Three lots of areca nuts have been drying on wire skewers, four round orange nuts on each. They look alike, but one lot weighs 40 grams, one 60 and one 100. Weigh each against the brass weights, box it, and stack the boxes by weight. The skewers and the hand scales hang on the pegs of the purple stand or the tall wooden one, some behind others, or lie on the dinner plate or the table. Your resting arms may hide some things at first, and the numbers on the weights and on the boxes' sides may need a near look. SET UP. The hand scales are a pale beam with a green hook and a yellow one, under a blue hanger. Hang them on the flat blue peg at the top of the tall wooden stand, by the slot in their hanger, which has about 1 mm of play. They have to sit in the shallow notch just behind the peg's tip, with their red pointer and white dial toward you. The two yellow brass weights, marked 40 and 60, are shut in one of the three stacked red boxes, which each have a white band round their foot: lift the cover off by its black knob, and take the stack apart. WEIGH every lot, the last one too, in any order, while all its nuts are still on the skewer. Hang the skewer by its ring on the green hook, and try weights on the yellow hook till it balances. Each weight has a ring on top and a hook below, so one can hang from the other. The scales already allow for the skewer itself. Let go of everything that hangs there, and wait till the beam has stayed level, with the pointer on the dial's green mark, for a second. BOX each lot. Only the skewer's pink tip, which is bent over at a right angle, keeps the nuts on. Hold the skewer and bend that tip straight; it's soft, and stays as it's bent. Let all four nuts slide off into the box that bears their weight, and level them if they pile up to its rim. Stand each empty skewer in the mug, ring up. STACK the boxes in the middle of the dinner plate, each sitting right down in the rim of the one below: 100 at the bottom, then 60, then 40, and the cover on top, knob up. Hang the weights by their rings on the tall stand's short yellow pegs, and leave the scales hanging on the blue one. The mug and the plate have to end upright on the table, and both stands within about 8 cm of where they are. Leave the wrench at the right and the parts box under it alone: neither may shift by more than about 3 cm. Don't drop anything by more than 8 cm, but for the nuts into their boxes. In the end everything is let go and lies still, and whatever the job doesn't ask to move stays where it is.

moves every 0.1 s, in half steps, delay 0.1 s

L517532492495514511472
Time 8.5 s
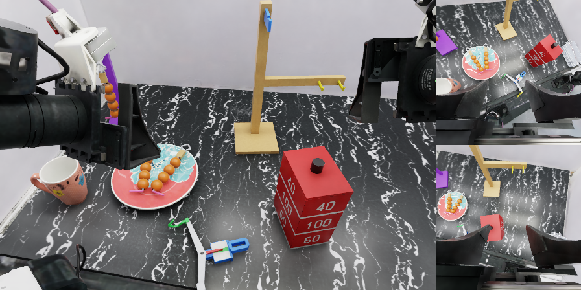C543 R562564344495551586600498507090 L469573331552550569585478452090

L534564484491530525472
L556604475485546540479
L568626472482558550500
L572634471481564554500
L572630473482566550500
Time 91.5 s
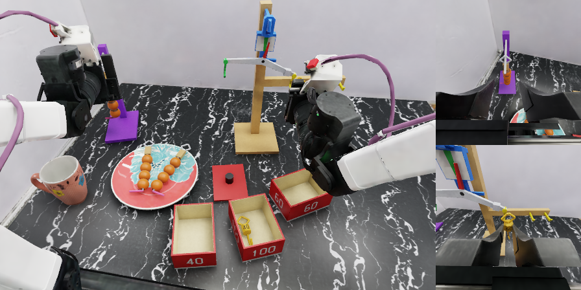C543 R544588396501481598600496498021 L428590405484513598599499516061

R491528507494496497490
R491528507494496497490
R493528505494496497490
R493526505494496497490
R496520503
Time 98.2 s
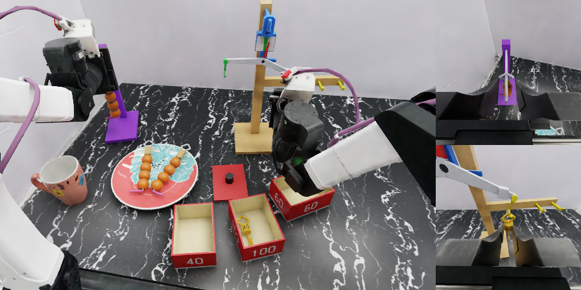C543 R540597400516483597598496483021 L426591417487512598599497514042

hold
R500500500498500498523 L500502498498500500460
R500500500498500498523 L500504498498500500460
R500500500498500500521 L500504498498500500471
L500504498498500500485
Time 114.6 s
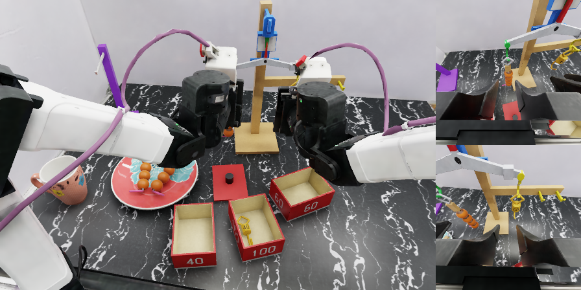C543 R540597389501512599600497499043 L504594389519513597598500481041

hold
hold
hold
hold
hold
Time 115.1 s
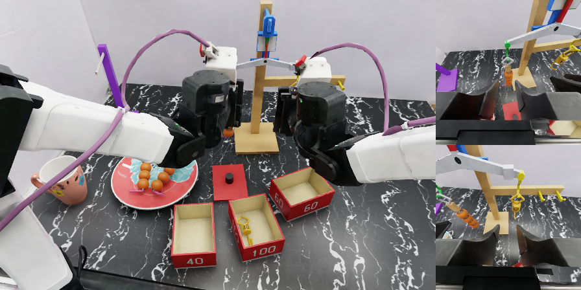C543 R540597389501512599600497499043 L504594389519513597598500481041

hold
L510502517498484498500
L518508536499470494500
L518510551499470494500
L511518556496476498500
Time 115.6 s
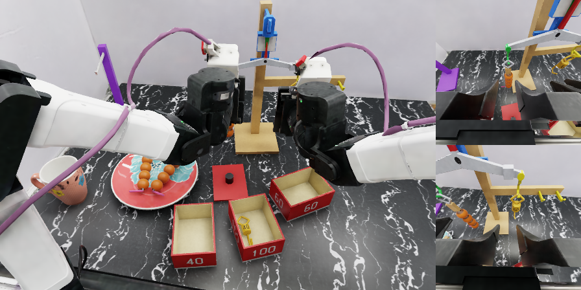C543 R540597389501512599600497499043 L507594393510512599599497490041

L496520550496484501500
L496512550498490502500
L493508541498492502500
L496510530498494502500
L500510516
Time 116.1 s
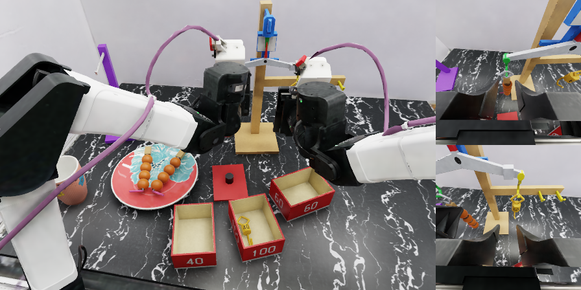C543 R540597389501512599600497499043 L506595399506512599600497495041

L503508512
L503510512
L503510512
L503510510
L499508508
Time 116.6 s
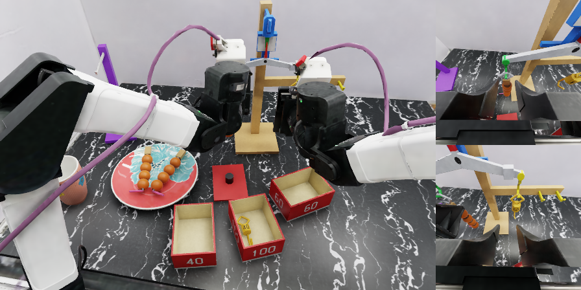C543 R540597389501512599600497499043 L507596400505513599600497495041

L498504504
hold
hold
hold
hold
L500498500500500500460
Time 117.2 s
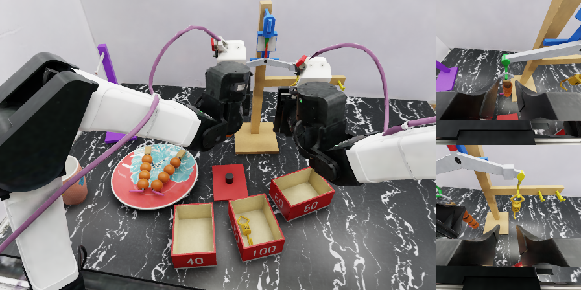C543 R540597389501512599600497499043 L506597400505514599600498496041

L500498500500500500460
L500498500500500500472
L500498500500500500486
L500500500500500500486
L500500500500500500486
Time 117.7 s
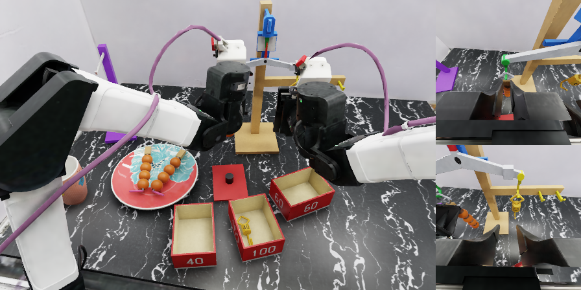C543 R540597389501512599600497499043 L506596400505514599600498496015

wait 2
L496486498
L495472495
L491460493
L489448493
L491442489
L496442485505502495490
L498448486505502495490
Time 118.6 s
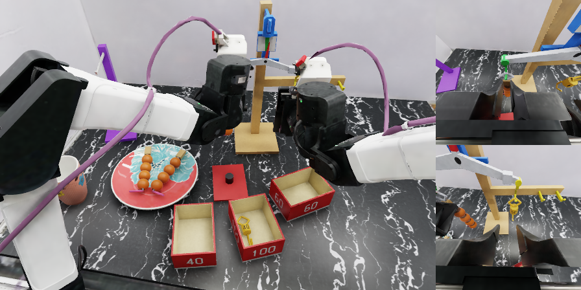C543 R540597389501512599600497499043 L506592400504515599600499496015

L498456484
L501456478
L502452470504502497490
L502452454505502495490
L503454440507502493490
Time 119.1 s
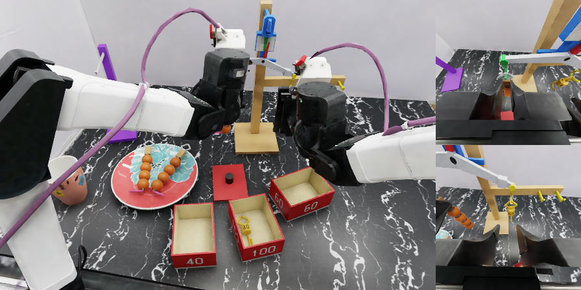C543 R540597389501512599600497499043 L505589397504516599600500495015

L502462448507500493490
L496480463504500497490
L490496481
L490504487
L490504487
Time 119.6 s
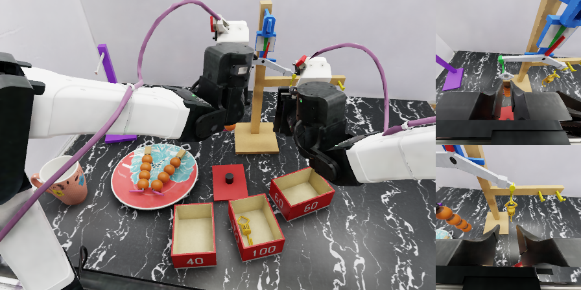C543 R540597389501512599600497499043 L507585393506513599600498494015

L492504487
L494500487
L497492492
L499488496
L500490498
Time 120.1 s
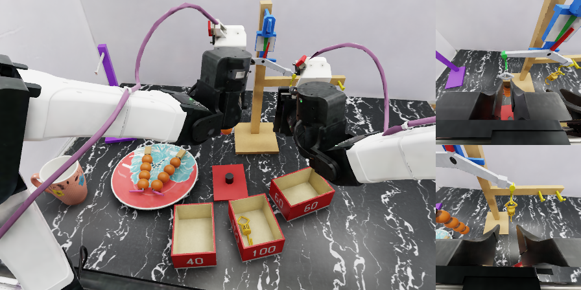C543 R540597389501512599600497499043 L505586391505514599600499495015

L502498500
L504500500
L504500500
L504500500
L504500500
hold
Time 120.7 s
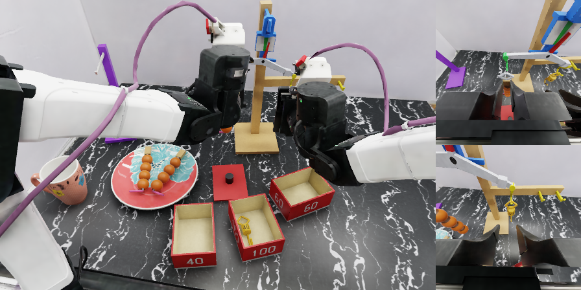C543 R540597389501512599600497499043 L505585391505513599600498495015

hold
hold
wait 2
R493498489504502517500 L501508492498498484490
R487496478508506533500 L498512486498498466490
R480492463512510554500 L495516475499496443490
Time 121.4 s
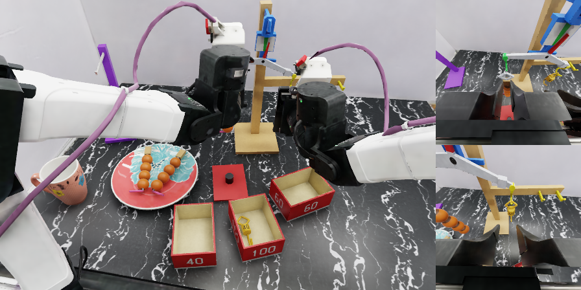C543 R540597389501511599600501499043 L505586391505514599600494496015

R484490452516516570500 L492510469501494428490
R483478443520520581500 L496496467504494416490
R487464444525524588500 L502490466505494408490
R490458446527526592500 L504490466506494406490
R492460447527528594500 L502494468504494406490
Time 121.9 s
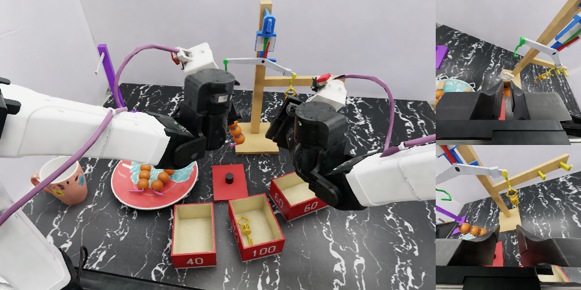C543 R535597380507505600589545491043 L504591383506512599587451501015

R494464447525528594500 L500494468504494406490
R496466447525528594500 L498492469504492406490
R499468445523528593500 L498490469504492404490
R503470444523528591500 L498490469504490404490
R503474444521528589500 L494490469504490404490
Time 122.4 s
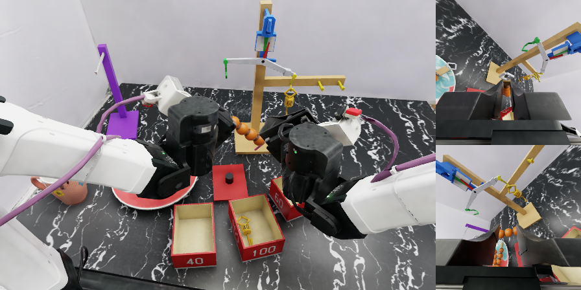C543 R530593371519500598554584490043 L504594376507509599553415504015

R505478444521528587500 L492490469504490404490
R510484455517524575500 L492490471504490406490
R515490462513522560500 L489490472504490406490
R519500476508516537500 L493490479504490420490
R518504482504512521500 L492496485502492434490
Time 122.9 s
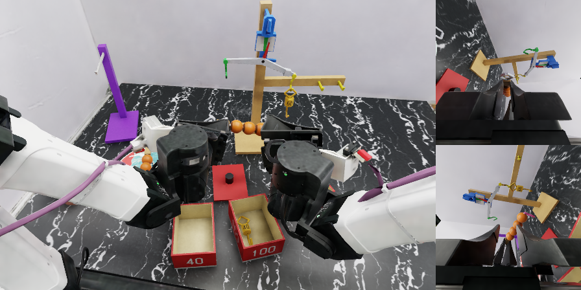C543 R529589365529500596518598495043 L503593371506505600510401504015

R516508486501508510500 L495500493501494458490
R512510487498506504500 L494500499499494474490
R509512489 L498502502500496486490
R507512489 L500506502499498494490
R507512491497502496500 L502510502
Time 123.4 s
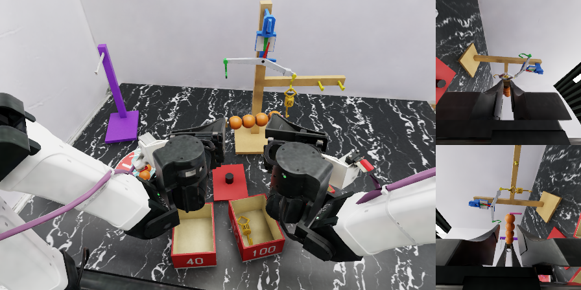C543 R530589364532500595512599496043 L502590370504503600491400503015

R505510493497502496500 L502512502
R502508496 L502512502
L500508502
L500504500
L500504500
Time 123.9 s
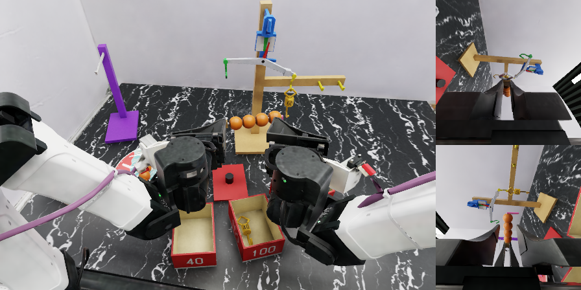C543 R531590363533501594513599495043 L502592370504503600491400504015

L500504502
L500504502
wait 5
R496500518500498500495
R494502534500496500495
R486502549
